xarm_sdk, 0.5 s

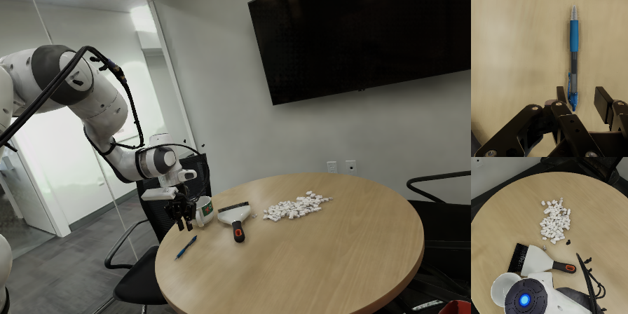R 575 199 73, -9 -4 -100, -9 100 -3, 36. Camera -2 -503 514, 79 56 -26, 51 -83 -24
arm.set_servo_cartesian([575.1, 198.6, 72.6, -178.1, -5.4, -175.2])
arm.set_gripper_position(350)

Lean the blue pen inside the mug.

arm.set_servo_cartesian([560.1, 199.6, 54.6, -179.9, -9.2, -173.7])
arm.set_gripper_position(347)
